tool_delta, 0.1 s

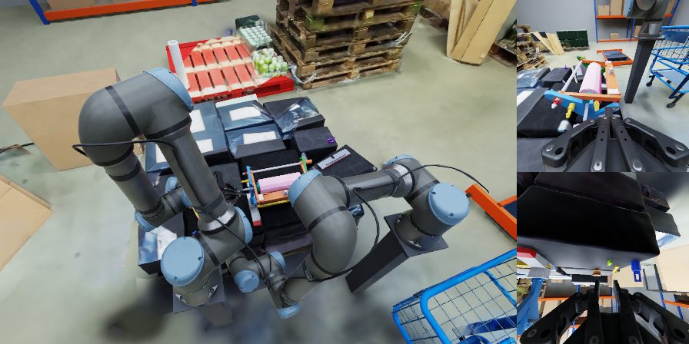R -176 1076 466, -44 49 75, -86 1 -51, 30. L -75 944 594, 84 50 19, 22 1 -98, 0. Camera 1146, -1 79 61, 100 1 0

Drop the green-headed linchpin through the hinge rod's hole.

R504503508500500500500 L500500500
